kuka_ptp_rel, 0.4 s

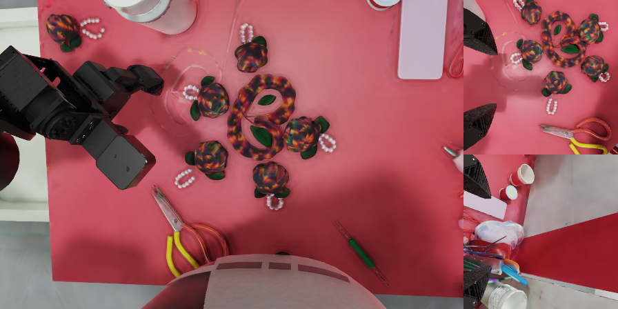R joints 58 -8 -49 -159 -30 44 32, 264 -351 255, 79 18 -59, 23 -97 0, 92. L joints -26 73 -58 -137 -21 18 -75, 234 198 128, -15 -17 -97, -74 68 0, 71. Camera 282 -24 870, -15 12 -98, -1 -99 -12

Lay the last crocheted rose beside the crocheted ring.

L: PTP_REL {A1 -1.86, A2 0.89, A3 3.81, A4 27.53, A5 12.58, A6 -23.80, A7 4.63}
L: GRIP(71.1)
